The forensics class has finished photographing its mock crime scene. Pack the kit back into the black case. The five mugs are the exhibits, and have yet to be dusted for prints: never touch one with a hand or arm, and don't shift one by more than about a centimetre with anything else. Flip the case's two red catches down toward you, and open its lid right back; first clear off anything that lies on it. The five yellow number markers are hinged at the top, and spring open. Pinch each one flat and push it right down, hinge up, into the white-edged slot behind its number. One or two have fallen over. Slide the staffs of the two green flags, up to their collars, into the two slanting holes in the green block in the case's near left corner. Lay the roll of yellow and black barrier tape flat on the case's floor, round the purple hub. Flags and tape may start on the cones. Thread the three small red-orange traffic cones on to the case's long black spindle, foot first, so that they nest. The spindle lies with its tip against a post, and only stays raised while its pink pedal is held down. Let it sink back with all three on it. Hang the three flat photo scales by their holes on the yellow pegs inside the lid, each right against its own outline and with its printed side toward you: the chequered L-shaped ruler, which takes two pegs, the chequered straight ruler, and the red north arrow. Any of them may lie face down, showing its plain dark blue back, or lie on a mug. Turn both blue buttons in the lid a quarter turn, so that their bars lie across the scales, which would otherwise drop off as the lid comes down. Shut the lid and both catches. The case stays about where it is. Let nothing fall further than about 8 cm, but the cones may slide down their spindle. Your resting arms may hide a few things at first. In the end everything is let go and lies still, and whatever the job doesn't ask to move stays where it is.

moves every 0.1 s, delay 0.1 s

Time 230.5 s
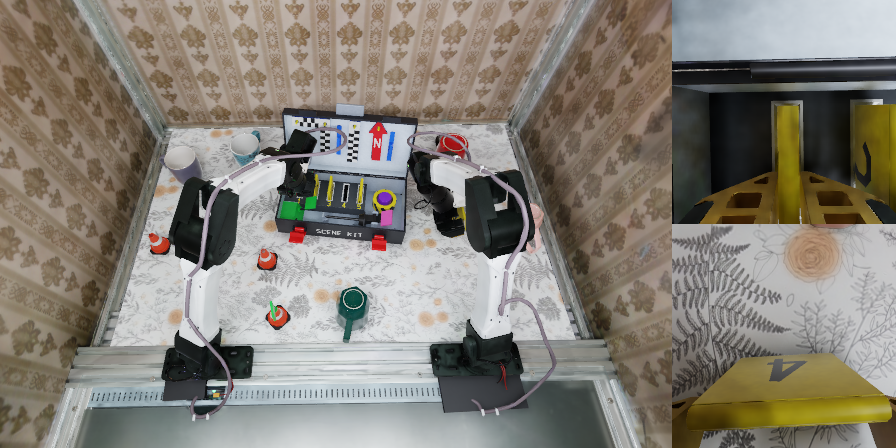C560 R581718386557582502500502400079 L474713406505591540599500488008

R481467492 L499500500500500500509
R489465480495495504500 L500499500500500500506
R495463471494492506500 L500495500
R501457464494488510500 L500484500
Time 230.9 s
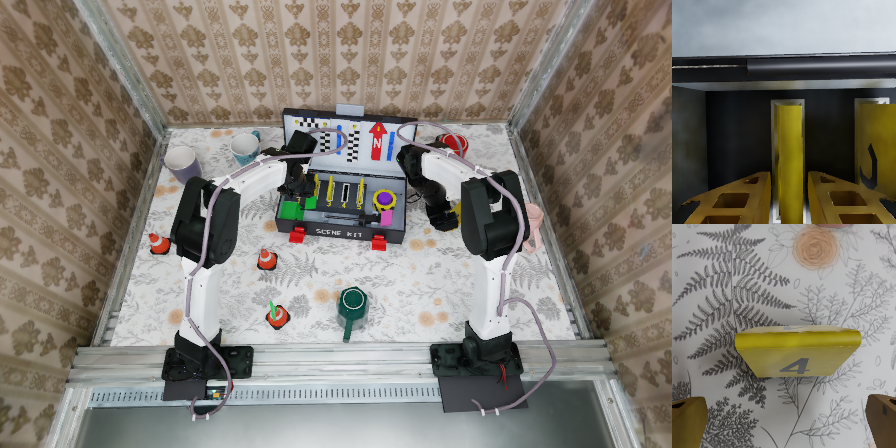C560 R576711385556583503505500400079 L474715406504592539599501488016

R503456458493483512500 L500472500
R504466460491479513500 L499460499
R504476465491476513500 L498450500
R505487473491474512500 L490452496501499499500
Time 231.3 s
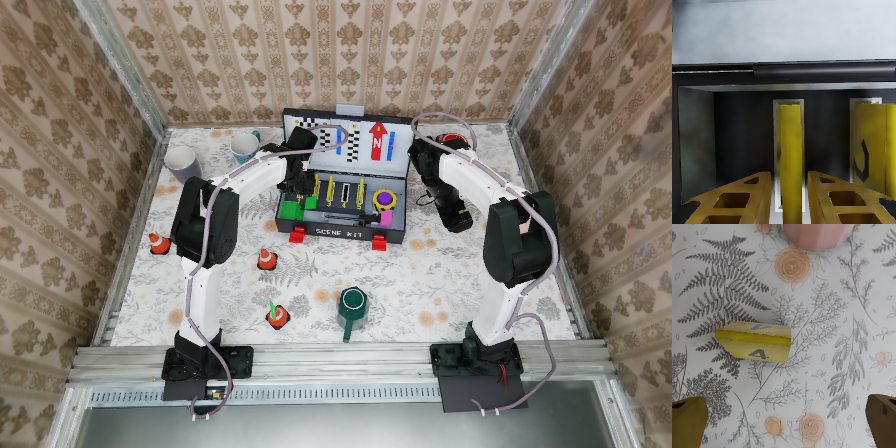C560 R576697376547588509522498402079 L474710407504592538599501488016

R505492479493473512500 L483454491500498500500
R502495487496475511482 L471457484499497501500
R499496495499477510482 L464453481499497501500
R497497501502481509491 L461451481500497501500
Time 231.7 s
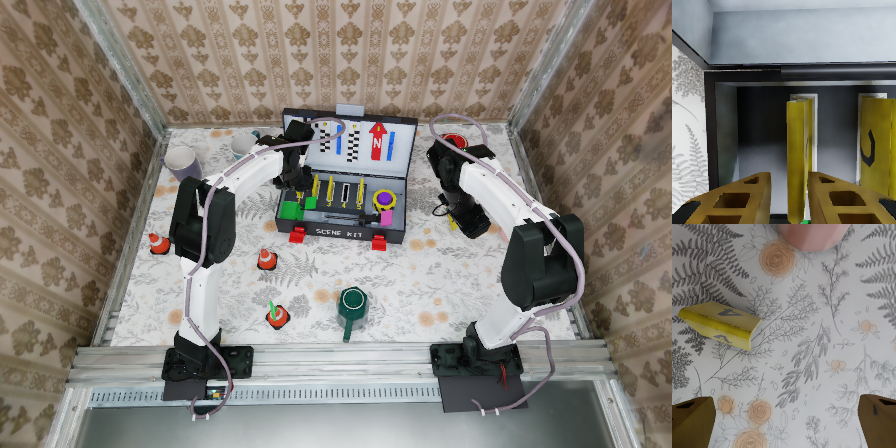C560 R579695369538592509543491410062 L472708405503594534599501488016

R497499504503484508500 L449451477499495503500
R498499504504486508500 L439454475498493505500
R499498505505487508500 L447459472498495504500
R498497505506490507500 L469467475
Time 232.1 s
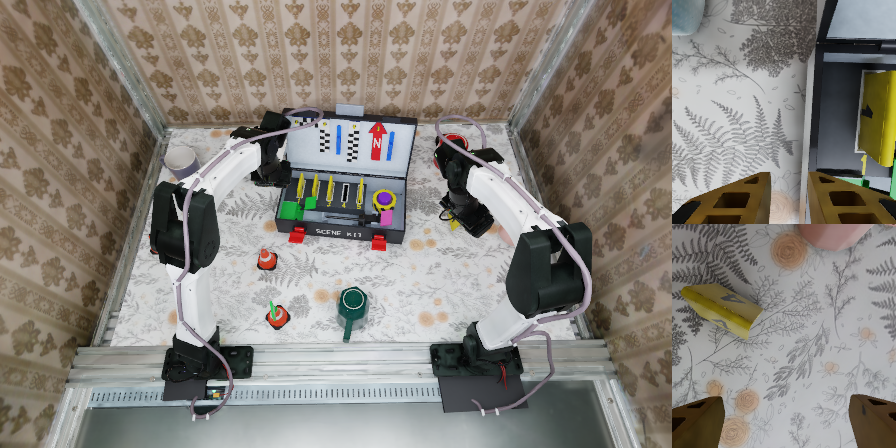C560 R579696369533594511555490417062 L455700402497595531600505496016

R498497506507490507500 L472469473498500501500
R498497506507489507500 L469468473498499500500
R499498506507488507500 L461466471497498500500
R498497506507491506500 L470467475
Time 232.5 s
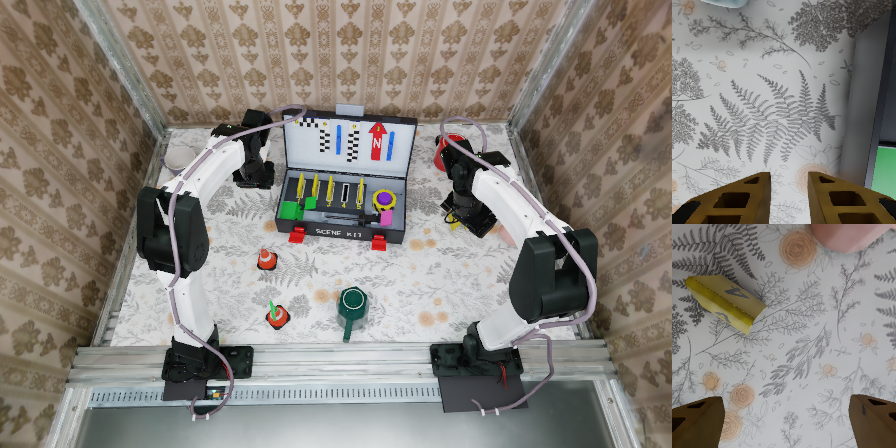C560 R580696368530595513562491422062 L444697397493596526600508498016

R498497507508489506500 L473467473498499499537
R498498508508487507500 L473468471498500498537
R499498508508485508500 L467467469497499498520
R498496509508488507500 L474468473498499497500
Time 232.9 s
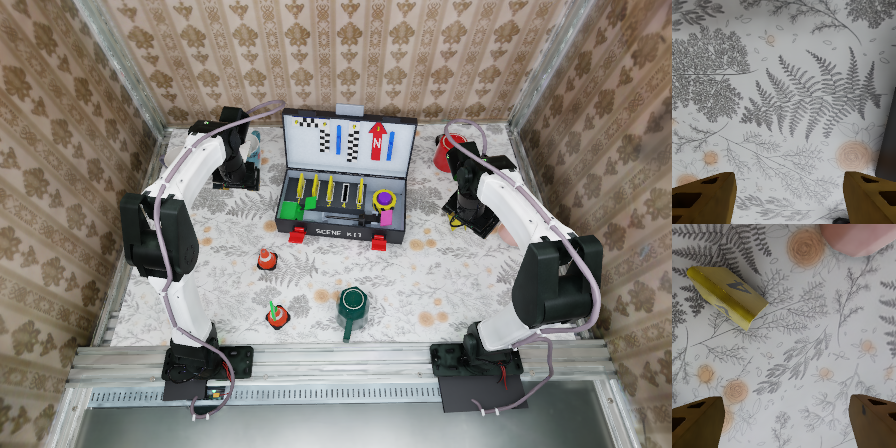C560 R580696368526595515569493428062 L433693393490597521599510501052

R497496511509486506500 L475469472498500496500
R497497511510484506500 L476469471498500496500
R499498511511482507500 L471467470498500495500
R499496511511485506500 L478467475500500495500
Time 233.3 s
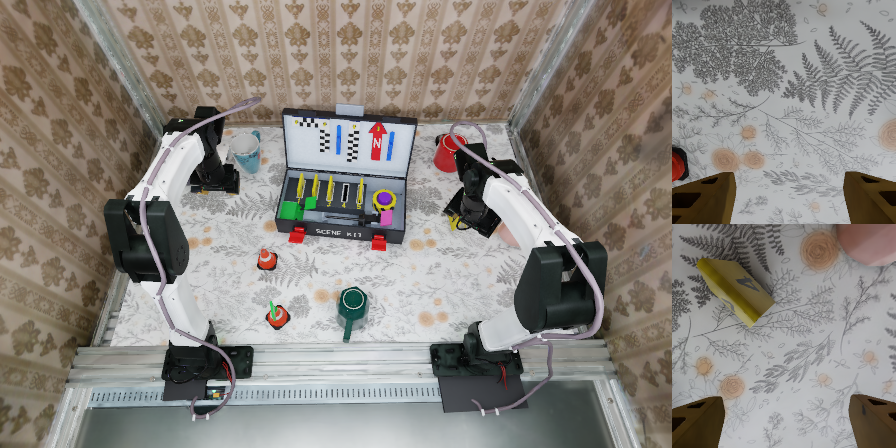C560 R581697368521596518578495437062 L422692388489598513599511504052

R498496513512484505495 L479468475501500495500
R496496515512482505495 L479469475501500495500
R498497514513481505500 L474469474501500494500
R498494514513484504500 L480470478502500495500
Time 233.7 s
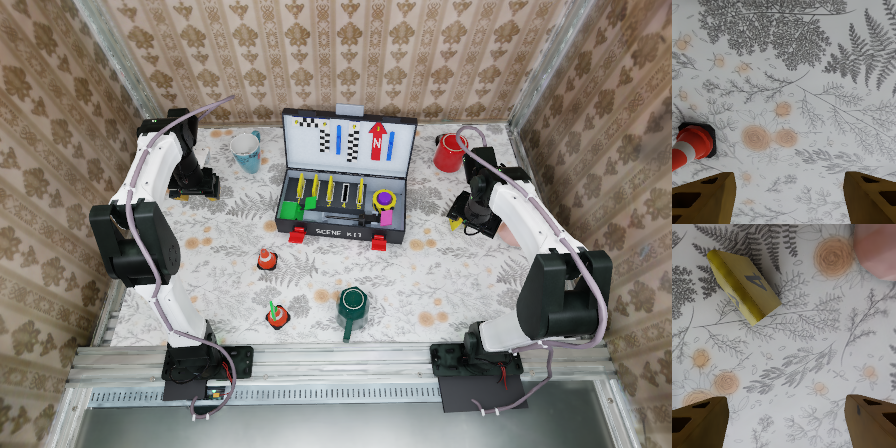C560 R582698368516596523585498448057 L410691382489599507599510507052

R497494515514484503500 L481474478502500495500
R497493516515482503500 L482478478502501495500
R498494516516481503500 L477481476502500494500
R499494517517479502493 L473490475501499494500
